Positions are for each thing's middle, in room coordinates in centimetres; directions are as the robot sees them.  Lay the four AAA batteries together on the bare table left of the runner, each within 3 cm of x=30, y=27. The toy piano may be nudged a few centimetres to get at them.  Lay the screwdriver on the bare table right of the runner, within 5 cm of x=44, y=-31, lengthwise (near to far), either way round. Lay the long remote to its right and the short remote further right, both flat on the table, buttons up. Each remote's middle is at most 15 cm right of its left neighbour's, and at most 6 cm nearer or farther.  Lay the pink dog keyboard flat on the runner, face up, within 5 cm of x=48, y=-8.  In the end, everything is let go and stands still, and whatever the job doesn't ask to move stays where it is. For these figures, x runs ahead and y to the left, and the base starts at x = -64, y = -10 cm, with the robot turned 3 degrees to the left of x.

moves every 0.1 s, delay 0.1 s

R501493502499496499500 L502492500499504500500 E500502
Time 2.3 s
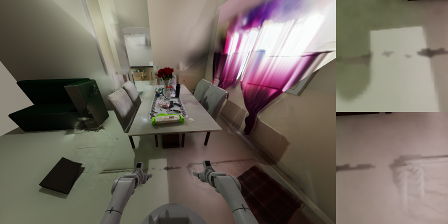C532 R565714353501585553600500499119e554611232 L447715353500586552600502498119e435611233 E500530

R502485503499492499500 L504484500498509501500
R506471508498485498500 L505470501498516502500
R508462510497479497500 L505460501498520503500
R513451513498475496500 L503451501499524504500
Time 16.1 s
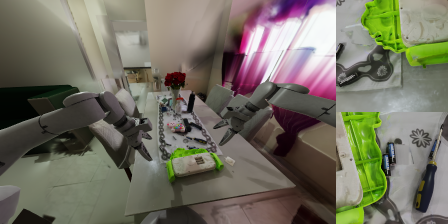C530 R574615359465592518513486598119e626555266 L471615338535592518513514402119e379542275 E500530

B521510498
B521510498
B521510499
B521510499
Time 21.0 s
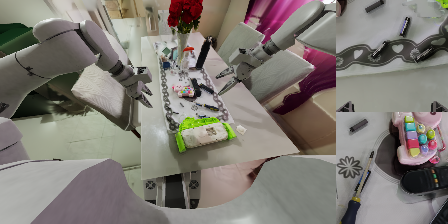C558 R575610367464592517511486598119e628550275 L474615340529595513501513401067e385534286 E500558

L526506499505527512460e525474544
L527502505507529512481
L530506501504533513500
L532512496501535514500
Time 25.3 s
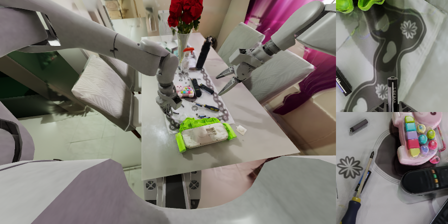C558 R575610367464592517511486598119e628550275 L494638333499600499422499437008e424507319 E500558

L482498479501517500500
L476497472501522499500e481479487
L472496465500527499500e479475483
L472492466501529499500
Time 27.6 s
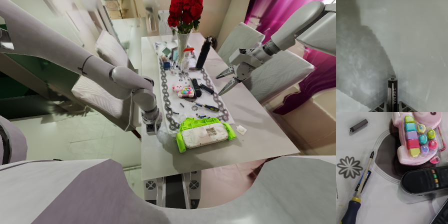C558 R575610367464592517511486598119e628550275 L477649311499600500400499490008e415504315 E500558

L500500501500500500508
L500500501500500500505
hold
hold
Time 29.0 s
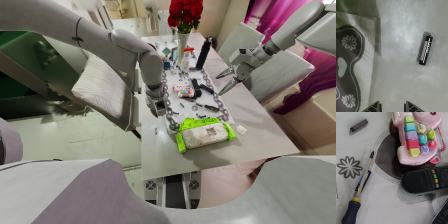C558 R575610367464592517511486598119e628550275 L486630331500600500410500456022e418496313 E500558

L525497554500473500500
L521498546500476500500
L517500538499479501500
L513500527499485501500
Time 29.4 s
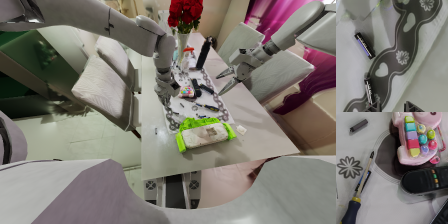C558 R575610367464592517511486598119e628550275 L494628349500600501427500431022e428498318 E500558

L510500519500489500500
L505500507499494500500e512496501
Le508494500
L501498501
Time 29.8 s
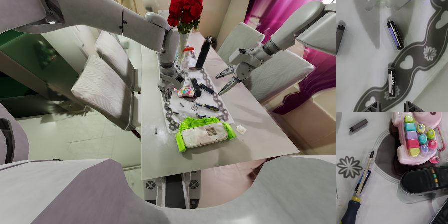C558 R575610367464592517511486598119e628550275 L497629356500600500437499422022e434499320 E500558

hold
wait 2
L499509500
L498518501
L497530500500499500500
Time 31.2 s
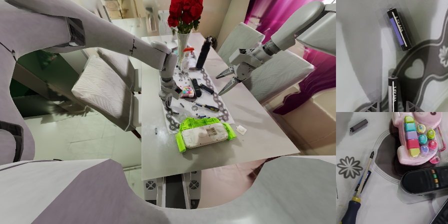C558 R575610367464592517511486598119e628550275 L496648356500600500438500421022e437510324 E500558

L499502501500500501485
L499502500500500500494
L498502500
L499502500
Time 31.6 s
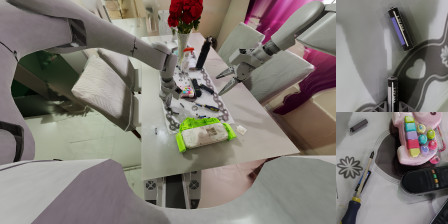C558 R575610367464592517511486598119e628550275 L496648356500600500438500421008e438510324 E500558

hold
L499489499
L499477499
L500470501
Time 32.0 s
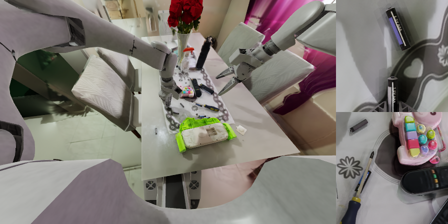C558 R575610367464592517511486598119e628550275 L496646356500600499438499422008e437509323 E500558

L500470502
L500482501
L500493501
hold
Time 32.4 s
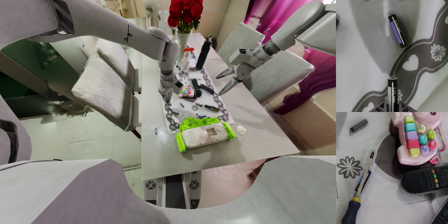C558 R575610367464592517511486598119e628550275 L496638356500600500438500422008e435504322 E500558

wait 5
L497499492500504500500
L493499485500509500500
L487499474501517500500
L485499466501522500500
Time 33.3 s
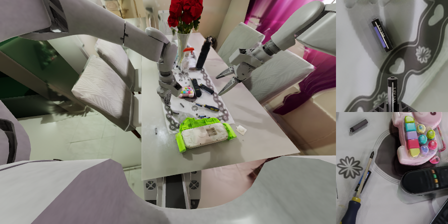C558 R575610367464592517511486598119e628550275 L493637350499600500429499430008e431501320 E500558

L482497457500527500500
L480496453500530499500
L480496451500530499500
L481496452500530499500
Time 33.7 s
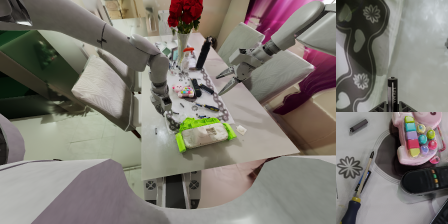C558 R575610367464592517511486598119e628550275 L486637333499600500409499458008e424496316 E500558

L485505461500524499500
L489514470500518499500
L495521484500510499500
L499523492500504500500
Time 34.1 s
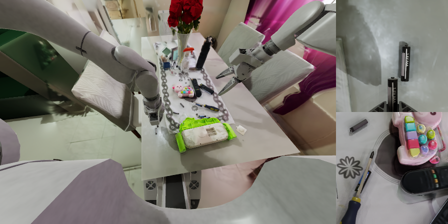C558 R575610367464592517511486598119e628550275 L480641318500600500401500489008e420495314 E500558

L500520497
L500517500e501516506
L500511501e498512504
L500507500
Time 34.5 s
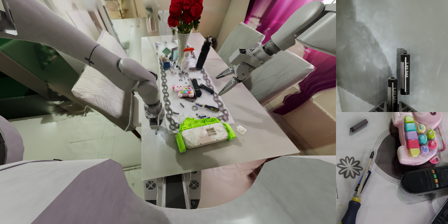C558 R575610367464592517511486598119e628550275 L480647317499600500401499490008e421499316 E500558

L500504501
L500502502
L500501502
L500501502
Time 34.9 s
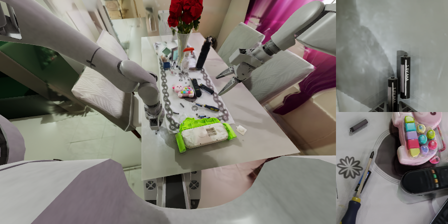C558 R575610367464592517511486598119e628550275 L480648317499600500401499489008e421501317 E500558

L500501502
hold
hold
hold
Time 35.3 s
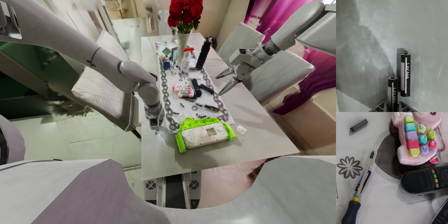C558 R575610367464592517511486598119e628550275 L480648318499600500401499489008e421501317 E500558

hold
L500500500500500499508
L500500500500500500508
L500500500500500500505
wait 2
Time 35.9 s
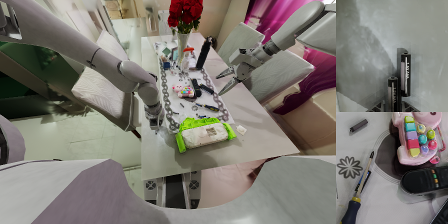C558 R575610367464592517511486598119e628550275 L480649318499600501401500490014e421500316 E500558

hold
L500491499
L500482499
L502468501500499500500
L503458503500497499500
L512464513500485498509
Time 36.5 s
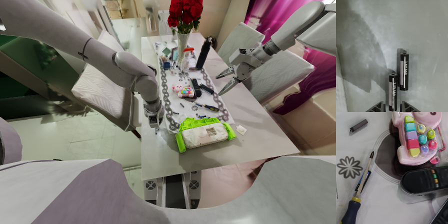C558 R575610367464592517511486598119e628550275 L481638318500600500401500487014e419496314 E500558

L520473521499473497509
L522486526499467497506
L523495526498466497500
L524499525497466497500
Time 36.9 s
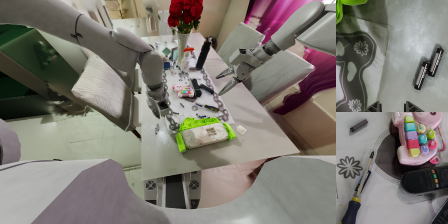C558 R575610367464592517511486598119e628550275 L489630326504600499412503453022e417493312 E500558

L524500524496466497500
L523501523496467497500e507524512
L523501523496467497500e508527513
L519503518495470498500
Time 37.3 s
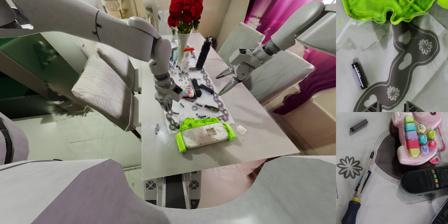C558 R575610367464592517511486598119e628550275 L499628336511599498444505417022e421500316 E500558

L517503516495474498500
L513503512496481499500
L508503507497486500500
L504502503498493500500
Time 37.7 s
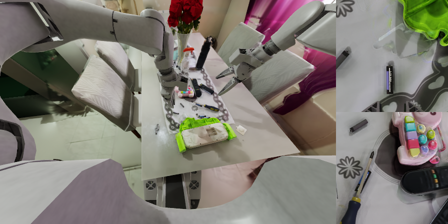C558 R575610367464592517511486598119e628550275 L506628343515599497476500403022e424507320 E500558

L501502500
hold
hold
hold
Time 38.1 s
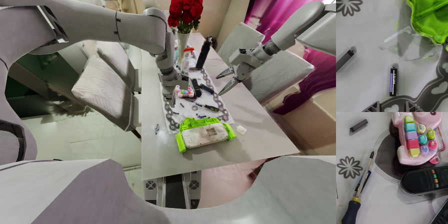C558 R575610367464592517511486598119e628550275 L506628344515599496478500402022e427509321 E500558

hold
L502509499501501503500
L503517498502503507500
L505528498503504510500
L507535500504504511500
L505534499502503507500e538510506
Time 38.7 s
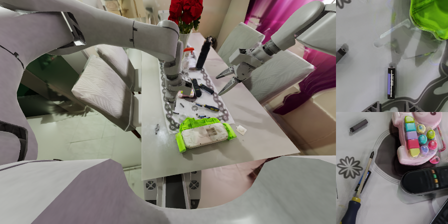C558 R575610367464592517511486598119e628550275 L507638343502600499474500403022e436512323 E500558

L504528499501502503500e522508503
L503519502
L502515500
L501510501
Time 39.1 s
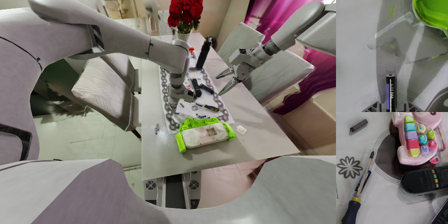C558 R575610367464592517511486598119e628550275 L508646342499600499473499404022e444515325 E500558

L501507502
L500503502501500500485e505495500
L500501502501500500485e504494499
L502498503501500500494
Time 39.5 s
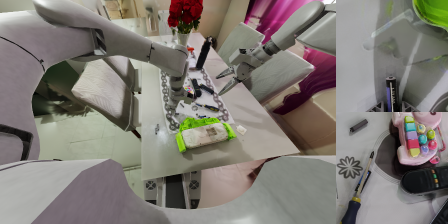C558 R575610367464592517511486598119e628550275 L508649342499600499473499404010e445516325 E500558

L501499503
L500499502
hold
L500488501
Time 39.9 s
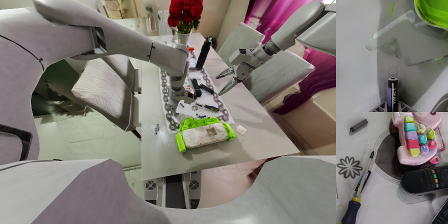C558 R575610367464592517511486598119e628550275 L508649343499600500473500404008e446514325 E500558

L500476501
L500470501
L499471501
L499483500e500482496
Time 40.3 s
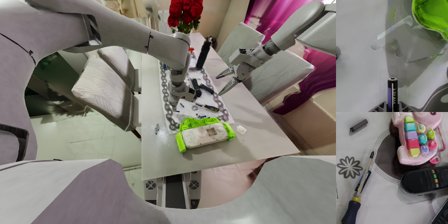C558 R575610367464592517511486598119e628550275 L508640343499600500473500404008e445510324 E500558

L499494500e502489498
L501498502
hold
hold
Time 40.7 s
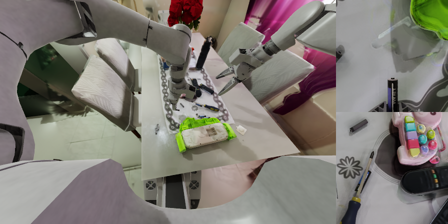C558 R575610367464592517511486598119e628550275 L508637343499600500473500404008e445505323 E500558

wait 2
L494500496499506500500
L489500493499511500500
L481498489501519499500
L475497485501525499500
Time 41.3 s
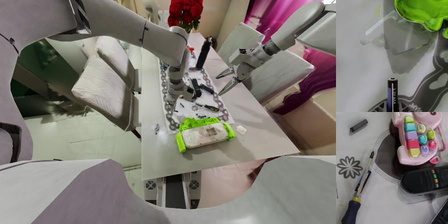C558 R575610367464592517511486598119e628550275 L505638340499600499462499407008e443503322 E500558

L469495480500530499500
L467494479500534499500
L466494477500535499500
L467494477500535499500
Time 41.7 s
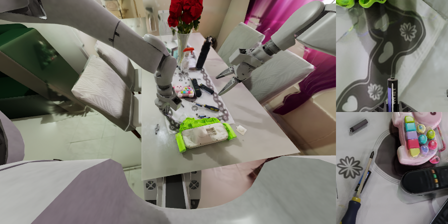C558 R575610367464592517511486598119e628550275 L491638332499600500427499432008e433494318 E500558

L467494477500534500500
L467494477500534500500
L473503481500529499500e478495489
L479511484500523499500e483504495
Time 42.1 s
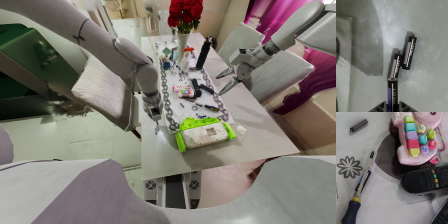C558 R575610367464592517511486598119e628550275 L477638323499600500404499474008e424487312 E500558

L489519490500512499500
L498522495500505499500
L500521498
L500517499
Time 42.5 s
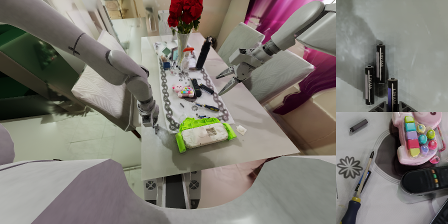C558 R575610367464592517511486598119e628550275 L473645319500600500401500490008e421490312 E500558

L501511500
L501507501
L501503501
hold
